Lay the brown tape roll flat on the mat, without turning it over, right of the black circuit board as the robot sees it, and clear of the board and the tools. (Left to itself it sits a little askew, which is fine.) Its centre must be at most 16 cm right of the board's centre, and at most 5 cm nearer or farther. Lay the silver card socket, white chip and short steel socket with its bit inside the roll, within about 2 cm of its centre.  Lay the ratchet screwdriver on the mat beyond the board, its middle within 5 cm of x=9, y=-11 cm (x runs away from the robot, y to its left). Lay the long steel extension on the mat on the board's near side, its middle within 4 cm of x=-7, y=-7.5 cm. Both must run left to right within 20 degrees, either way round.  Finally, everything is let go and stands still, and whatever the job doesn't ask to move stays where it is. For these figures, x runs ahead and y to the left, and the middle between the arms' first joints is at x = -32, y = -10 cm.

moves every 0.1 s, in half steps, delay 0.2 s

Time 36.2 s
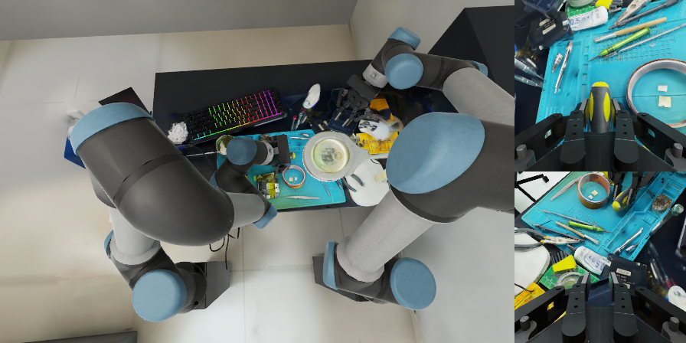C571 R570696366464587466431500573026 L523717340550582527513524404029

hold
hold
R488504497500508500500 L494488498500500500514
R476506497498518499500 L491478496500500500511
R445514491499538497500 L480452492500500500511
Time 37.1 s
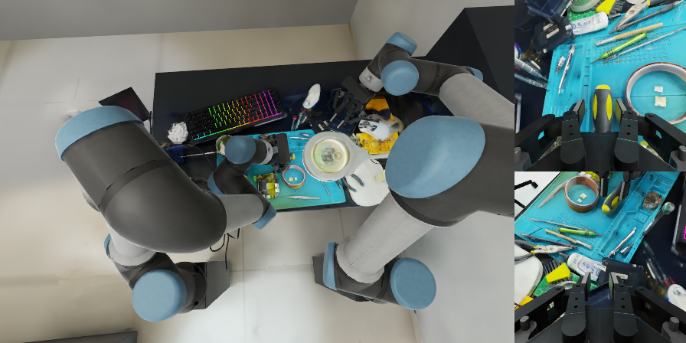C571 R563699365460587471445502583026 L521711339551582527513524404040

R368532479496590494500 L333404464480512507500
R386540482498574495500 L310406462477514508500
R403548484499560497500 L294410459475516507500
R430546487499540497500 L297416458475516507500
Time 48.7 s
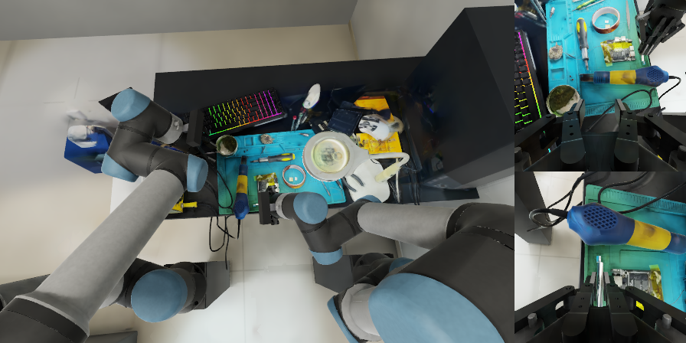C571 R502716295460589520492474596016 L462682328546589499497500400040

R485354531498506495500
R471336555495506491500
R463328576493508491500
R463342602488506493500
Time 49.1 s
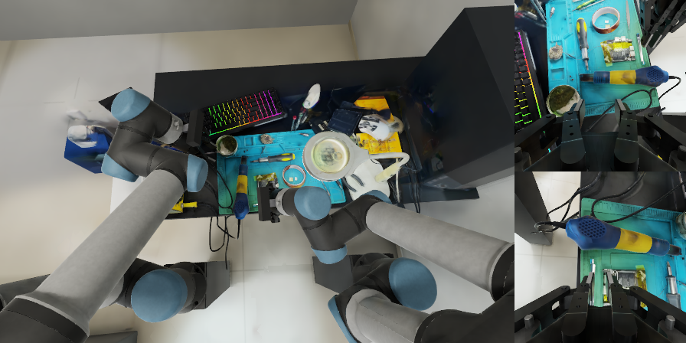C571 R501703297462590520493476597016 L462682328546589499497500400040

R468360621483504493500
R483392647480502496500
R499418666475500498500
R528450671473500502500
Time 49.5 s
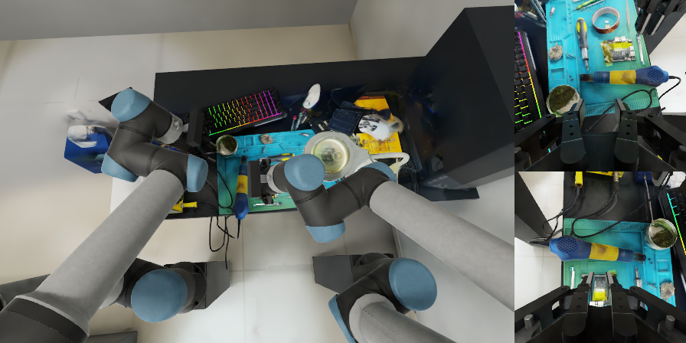C571 R496685310466593516494481598016 L462682328546589499497500400040

R551474672472498504500
R587496658472498506500
R617512643474498507500
R649526623477500510500
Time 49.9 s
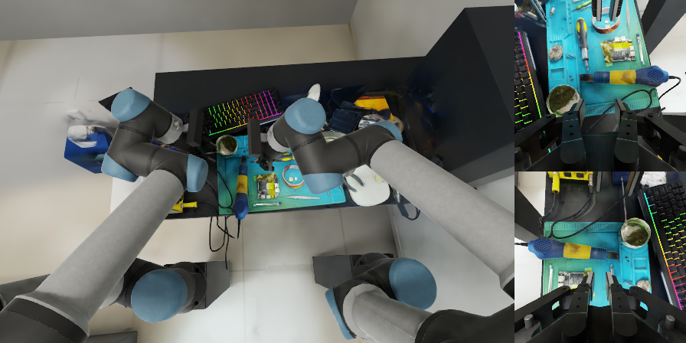C571 R500680330465594505494493600016 L462682328546589499497500400040

R672538607478502511500
R683552596482502512500
R686564589484504513500
R668578592487506512500
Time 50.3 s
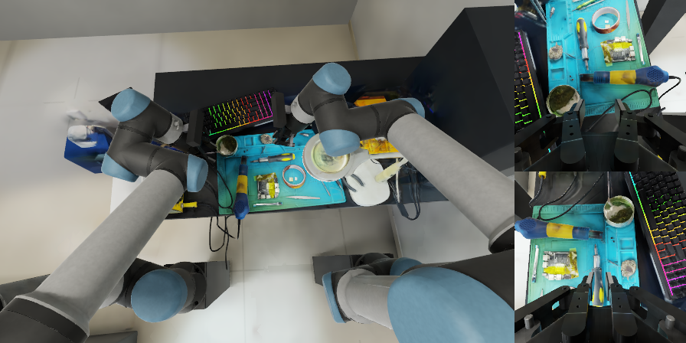C571 R517683344462592495494503600016 L462682328546589499497500400040

R649590595488506513500
R617596595494506510500
R589600595496506509500
R560594581497506507500
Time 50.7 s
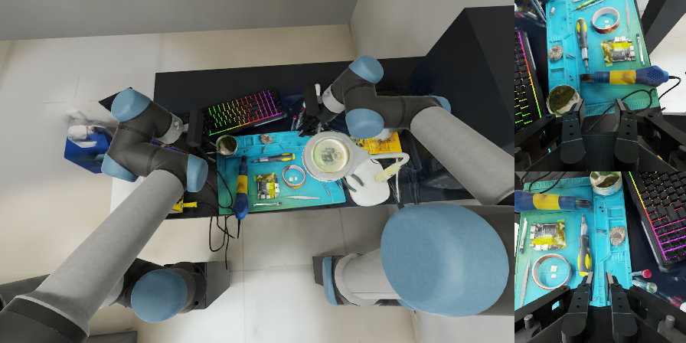C571 R536693355457590491496508600016 L462682328546589499497500400040

R537588567498504506500
R522572548
R509556532
R504536521
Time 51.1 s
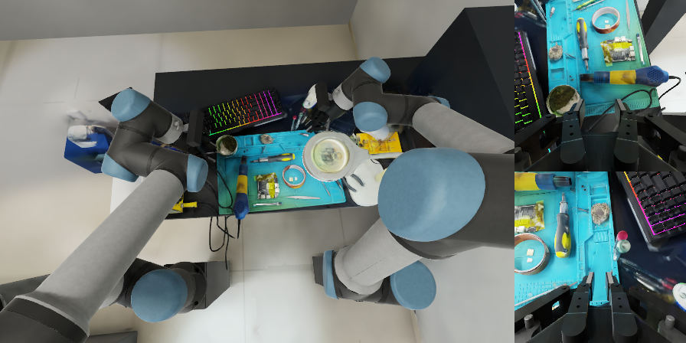C571 R543703363454589490497509600016 L462682328546589499497500400040

R503522514
R503510510
R502504505
R502500505
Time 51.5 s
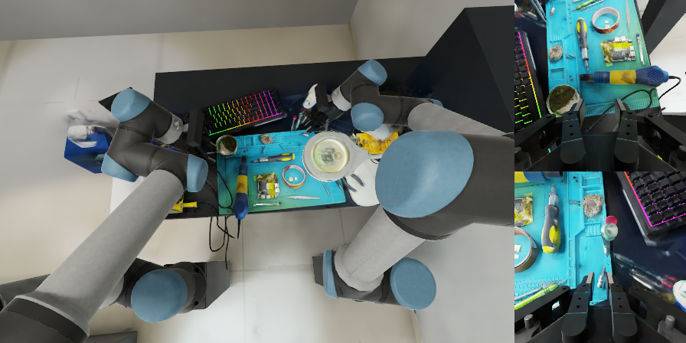C571 R543709366454588490498510599016 L462682328546589499497500400040

R503500503
R503500503
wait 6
R495512502502496501484
R490524504503490503484
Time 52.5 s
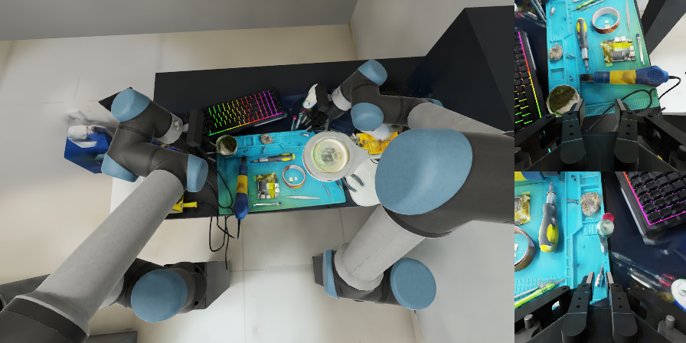C571 R544709366454588491498509600016 L462682328546589499497500400040

R486534503503490503484
R484538502503490503490
R485536500502492501500
R487530499
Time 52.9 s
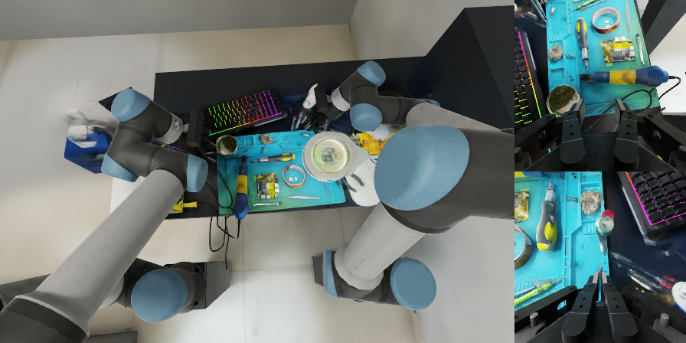C571 R543712367453588490495508600001 L462682328546589499497500400040

R490524498
R493520497
R495516496
R495514496
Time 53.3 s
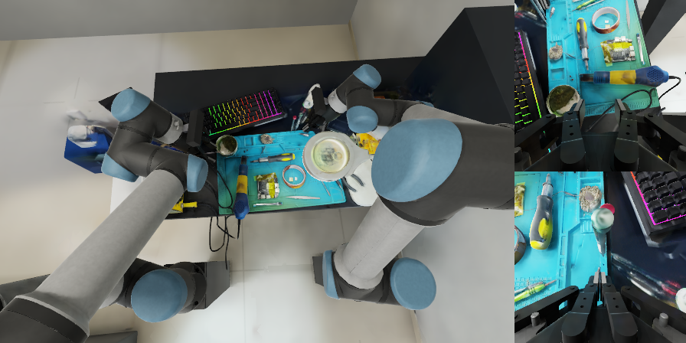C571 R542715368453588490493508599001 L462682328546589499497500400040

R497512492
R496508488
R494506483
R494504478
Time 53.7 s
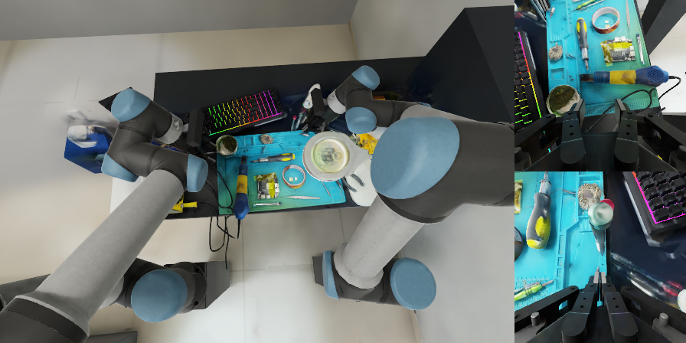C571 R542716368453588490492507599001 L462682328546589499497500400040

R493504474
R492504471
R493504469
R491504468
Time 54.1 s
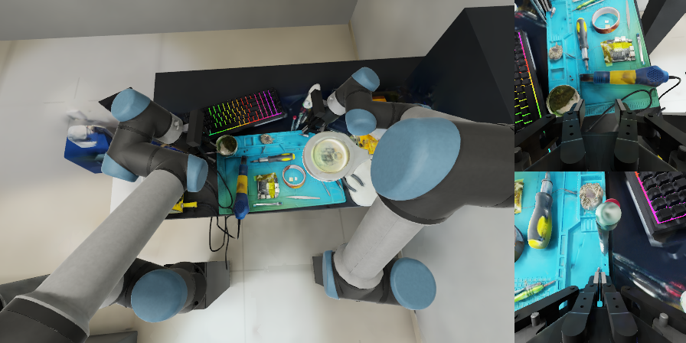C571 R542716366453588490492507599001 L462682328546589499497500400040

R491502468
R493502469
R492502471
R493502474
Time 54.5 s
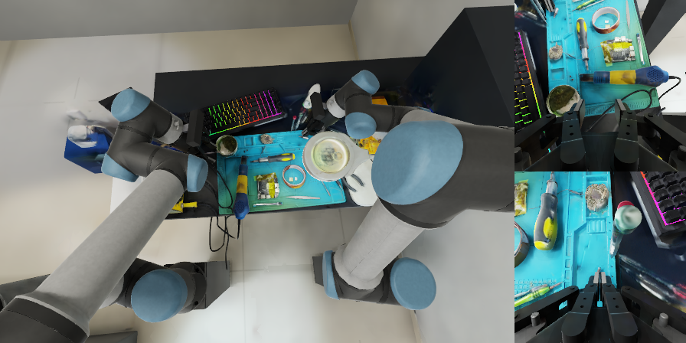C571 R541716363453588490492507599001 L462682328546589499497500400040

R494502478
R496502483
R496494488
R497488490
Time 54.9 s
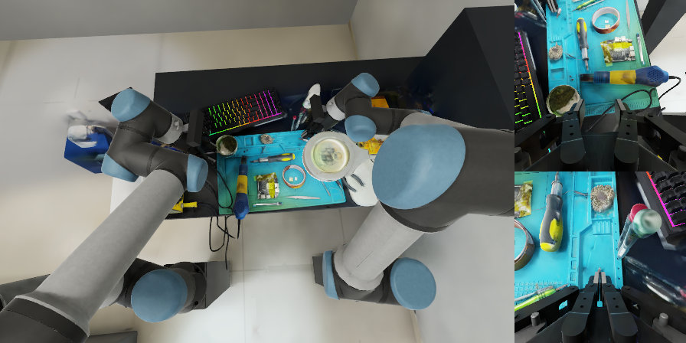C571 R541716361453588490492507599001 L462682328546589499497500400040

R501478492
R507470494
R506474496
R505480498
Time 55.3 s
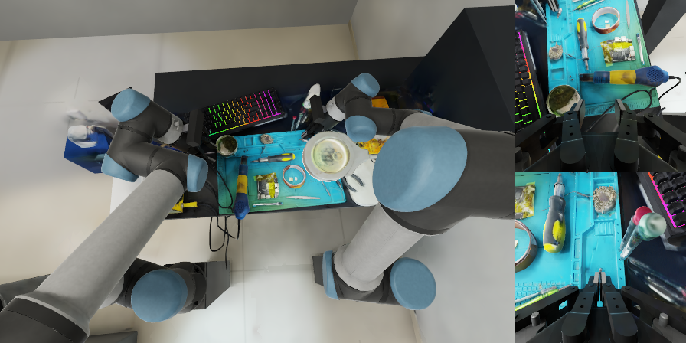C571 R541715361453588489492508599001 L462682328546589499497500400040

R504486500
R502492501
R502494501
R500496500
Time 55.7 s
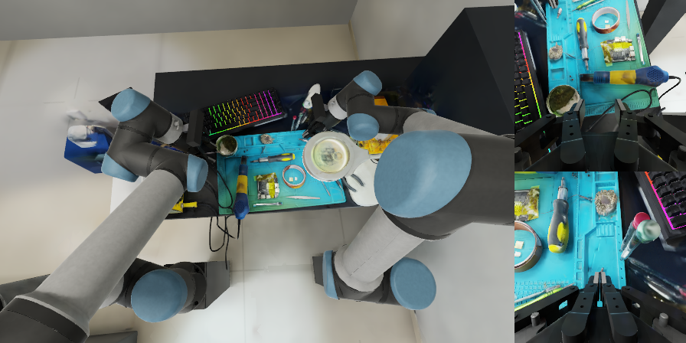C571 R541713360453588489492508599001 L462682328546589499497500400040

hold
hold
hold
hold
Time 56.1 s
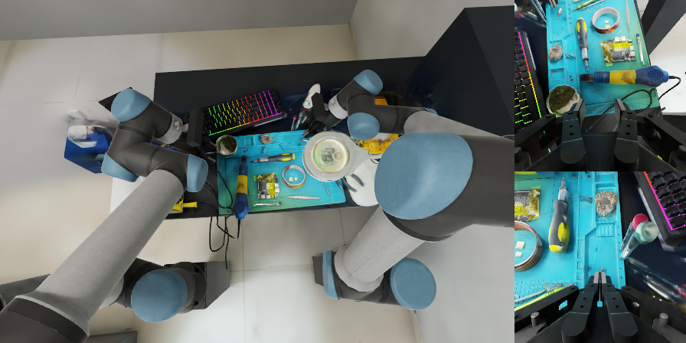C571 R541712360454588489492508599001 L462682328546589499497500400040

hold
R497512497497500501519
R496524494495498502519
R491532494493498501519
R490538494495498502519
